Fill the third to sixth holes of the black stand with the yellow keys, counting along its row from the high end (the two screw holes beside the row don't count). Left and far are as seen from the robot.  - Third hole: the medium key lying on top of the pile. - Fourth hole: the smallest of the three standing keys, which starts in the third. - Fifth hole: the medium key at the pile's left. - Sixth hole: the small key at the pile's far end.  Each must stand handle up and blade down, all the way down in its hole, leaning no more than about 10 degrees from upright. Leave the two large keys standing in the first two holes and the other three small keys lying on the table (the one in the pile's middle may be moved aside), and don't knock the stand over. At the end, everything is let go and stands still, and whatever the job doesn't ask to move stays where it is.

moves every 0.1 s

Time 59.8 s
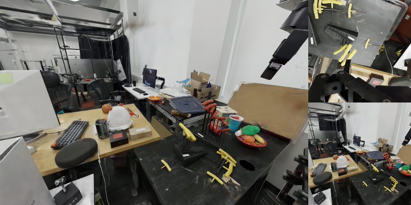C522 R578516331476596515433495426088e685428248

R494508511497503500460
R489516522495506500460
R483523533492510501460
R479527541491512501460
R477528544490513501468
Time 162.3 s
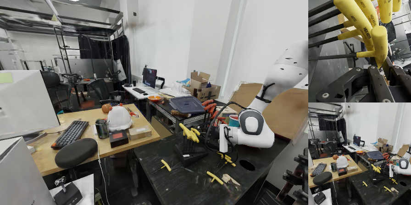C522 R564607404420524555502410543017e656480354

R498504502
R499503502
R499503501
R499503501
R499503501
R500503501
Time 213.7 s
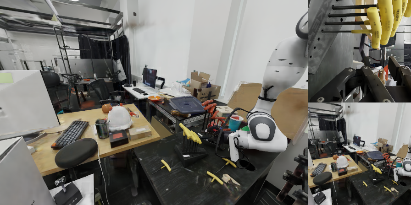C522 R576612400422530554481405525035e639474351

R508471492492494490500
R507475491494496492500
R505482492496497495500
R503489493497498497500
R502494495
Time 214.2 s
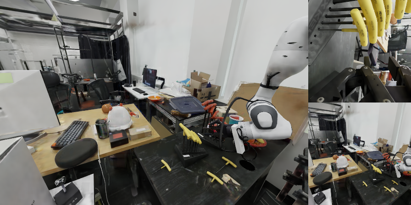C522 R578605399423539550473409530035e638462346

R501496497
R501496498
R500496499
R499495499
R499496499
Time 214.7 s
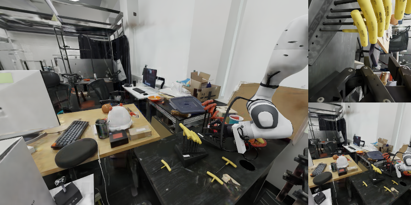C522 R578605398423540549472409531035e637462345

R499497499
hold
hold
hold
hold
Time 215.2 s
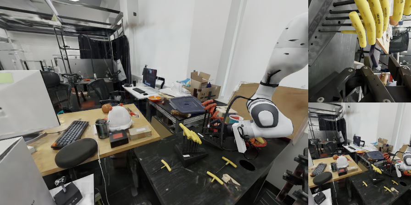C522 R578604398423541548471409531035e637460344

hold
hold
hold
hold
hold
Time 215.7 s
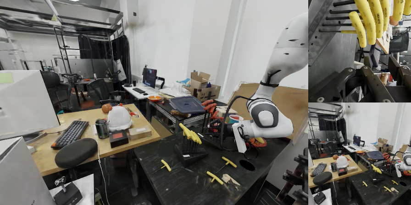C522 R578604398423541548471409531035e637460344

hold
hold
hold
hold
hold
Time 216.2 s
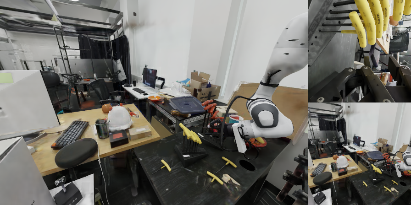C522 R578604398423541548471409531035e637460344

done
